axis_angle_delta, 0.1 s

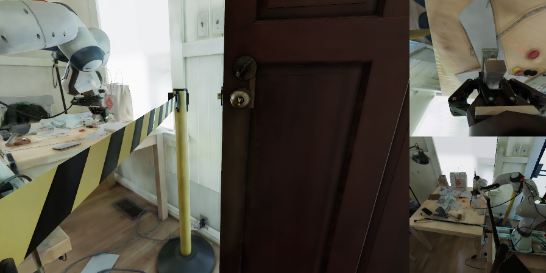R 588 510 80, 31 11 -95, -25 97 3, 39. Camera -12 -705 325, 77 57 -28, 59 -81 -1

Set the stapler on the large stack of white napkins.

position: 4.4 0.3 -1.3; rotation: 0.21 -0.04 0.98 7.1; gripper: 0.1
